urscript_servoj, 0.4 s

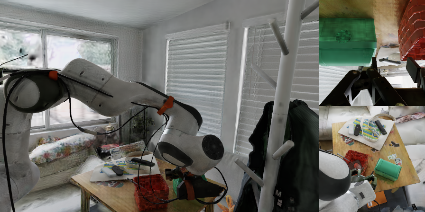R joints -45 10 11 -114 50 106 -120, 555 -156 119, 33 69 -65, -90 44 1, 50. Camera -9 -703 519, 63 76 -14, 77 -63 4
servoj([-0.7789, 0.1713, 0.1875, -1.9935, 0.8766, 1.8568, -2.0916])
rq_move(110)

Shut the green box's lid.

halt
